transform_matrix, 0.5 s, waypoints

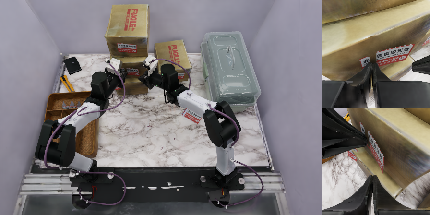R 433 99 188, 49 86 -16, 87 -50 -1, 0. L 451 178 200, 92 -36 -13, -36 -93 0, 0. Camera -133 -19 982, 46 1 -89, 4 -100 1
right matrix: 0.092 0.866 0.492 0.433 0.133 -0.500 0.856 0.099 0.987 -0.014 -0.162 0.188; gripper: 0.000
left matrix: 0.123 -0.363 0.924 0.451 -0.045 -0.932 -0.360 0.178 0.991 0.003 -0.130 0.200; gripper: 0.000

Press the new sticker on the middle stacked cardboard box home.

right matrix: 0.045 0.863 0.502 0.442 0.118 -0.504 0.856 0.110 0.992 0.020 -0.124 0.203
left matrix: 0.123 -0.362 0.924 0.451 -0.045 -0.932 -0.359 0.178 0.991 0.003 -0.130 0.200
